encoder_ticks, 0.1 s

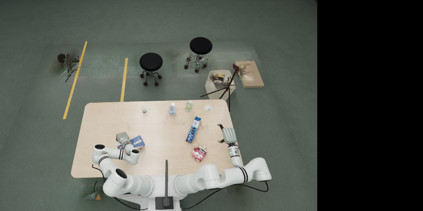R joints 5 -63 4 -91 -86 85 -1, 333 -426 277, 37 52 -77, 90 1 44, 103, tips -28 72 135, -31 167 131, -37 89 85, -45 91 64, -61 91 54. L joints -44 -95 -29 -118 -3 109 79, 319 276 150, -18 -3 -98, 91 38 -18, 104, tips -5 71 137, 5 165 135, 16 87 86, 30 90 69, 48 90 62. Camera -90 31 1440, 50 -2 -87, -2 -100 0
2101,1331,2095,1008,1074,3016,2032,103,-28,72,135,-31,167,131,-37,89,85,-45,91,64,-61,91,54,1542,970,1723,710,2011,3289,2951,104,-5,71,137,5,165,135,16,87,86,30,90,69,48,90,62

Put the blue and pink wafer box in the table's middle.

2101,1331,2095,1008,1074,3016,2032,103,-28,72,135,-31,167,131,-37,89,85,-45,91,64,-61,91,54,1505,913,1700,772,1982,3308,2959,104,-5,71,137,5,165,135,16,87,86,30,90,69,48,90,62
